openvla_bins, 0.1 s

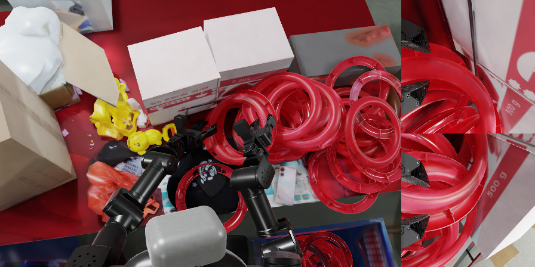R 255 -62 1292, 26 -60 76, 76 -35 -54, 47. L 48 -44 1444, 61 -46 65, 78 21 -59, 48. Camera 1384, 0 -35 -94

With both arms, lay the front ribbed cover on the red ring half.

127 128 128 128 128 128 6 128 128 128 128 128 128 8
